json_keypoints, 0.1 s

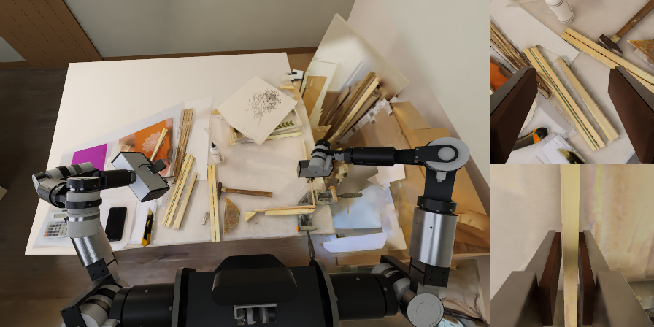R 465 -311 32, -7 -6 -100, -4 -100 7, 9. L 384 262 372, 45 -26 -85, -76 -61 -22, 41. Camera 61 6 1038, 46 -1 -89, -5 -100 -2
{"right": {"points": [472.8, -303.0, 151.5, 465.4, -296.0, 31.0, 464.3, -325.1, 32.9]}, "left": {"points": [329.8, 292.4, 474.1, 361.4, 243.1, 365.1, 407.5, 280.1, 378.5]}}

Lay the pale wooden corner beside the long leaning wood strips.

{"right": {"points": [472.6, -303.3, 151.4, 465.1, -301.0, 31.2, 464.3, -320.9, 32.5]}, "left": {"points": [329.8, 292.3, 474.0, 361.8, 243.3, 365.1, 407.0, 279.6, 378.3]}}
